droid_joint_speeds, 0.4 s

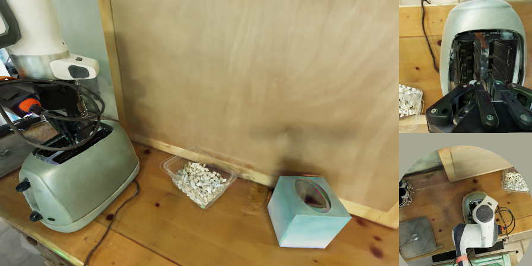R joints -3 -31 -13 -150 -8 119 -10, 354 -104 167, -1 0 -100, -3 100 0, 14. Camera 163 -522 466, 75 35 -56, 45 -89 5

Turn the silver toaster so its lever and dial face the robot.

[0.00, 0.00, 0.00, 0.00, 0.00, 0.00, 0.00, 0.96]
